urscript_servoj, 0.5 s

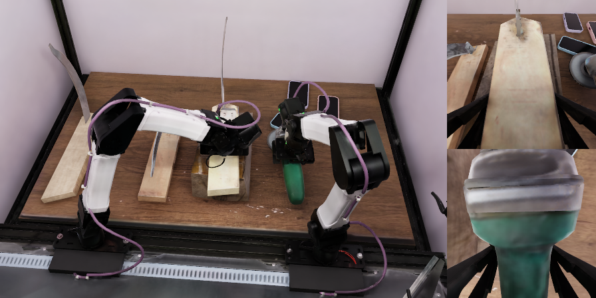R joints 20 77 44 -35 5 14, 280 -218 78, 39 4 -92, 9 -100 0, 65. L joints -63 109 78 -34 -42 -56, 296 -23 120, 74 4 -67, 5 -100 -1, 84. Camera -668 -92 1045, 71 5 -70, 8 -100 0
servoj([0.3540, 1.3467, 0.7738, -0.6056, 0.0908, 0.2436]) # right
rq_move(68) # right
servoj([-1.1010, 1.9092, 1.3570, -0.5968, -0.7313, -0.9822]) # left
rq_move(12) # left

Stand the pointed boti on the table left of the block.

servoj([0.3562, 1.3675, 0.7463, -0.5688, 0.0907, 0.2425]) # right
rq_move(187) # right
servoj([-1.1014, 1.9098, 1.3572, -0.5968, -0.7327, -0.9818]) # left
rq_move(129) # left
